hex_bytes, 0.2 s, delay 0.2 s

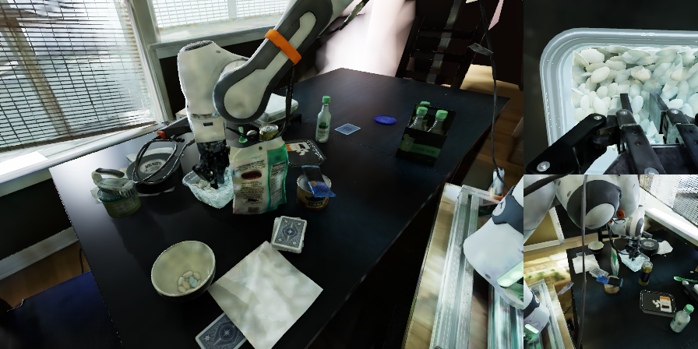R -137 427 562, -1 100 1, 52 0 86, 24. Camera 467, -2 58 81, 100 3 0

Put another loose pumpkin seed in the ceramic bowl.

7FB7FE7FF7F97FF7FEFFE
